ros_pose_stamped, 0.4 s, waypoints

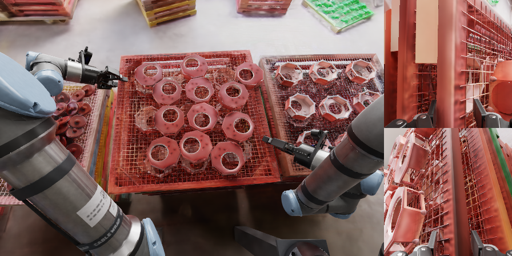R 420 -249 86, 57 64 -51, 3 -64 -77, 44. L 699 357 86, 22 -74 -63, 5 -64 77, 48. Camera 184 54 762, 39 -1 -92, -1 -100 1
right_pose: {position: {x: 0.4198, y: -0.2493, z: 0.0859}, orientation: {x: -0.861, y: 0.113, z: -0.279, w: 0.409}}
right_gripper: {position: 0.0445}
left_pose: {position: {x: 0.6986, y: 0.3573, z: 0.0860}, orientation: {x: 0.901, y: 0.071, z: 0.090, w: 0.419}}
left_gripper: {position: 0.0477}

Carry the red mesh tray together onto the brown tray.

right_pose: {position: {x: 0.4203, y: -0.2945, z: 0.1496}, orientation: {x: -0.861, y: 0.109, z: -0.281, w: 0.410}}
right_gripper: {position: 0.0044}
left_pose: {position: {x: 0.7032, y: 0.3103, z: 0.1519}, orientation: {x: 0.901, y: 0.068, z: 0.092, w: 0.418}}
left_gripper: {position: 0.0079}
